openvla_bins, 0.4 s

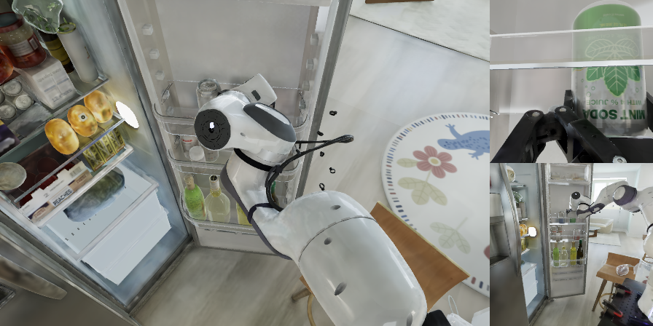R 23 -177 828, 23 -35 91, -96 -21 16, 67. Camera 1710, 0 -61 -79

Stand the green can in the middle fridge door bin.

125 101 60 131 127 127 77
